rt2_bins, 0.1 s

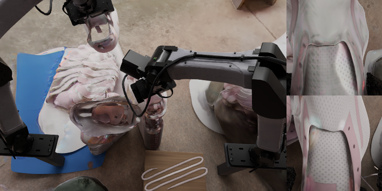R 205 -35 426, 30 2 -95, 44 -89 12, 93. L 356 156 621, 48 -3 -88, 32 -92 20, 82. Camera -161 -20 1085, 46 2 -89, 5 -100 0

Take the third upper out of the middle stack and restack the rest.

0 129 128 126 128 128 128 0 128 128 128 128 128 128 47
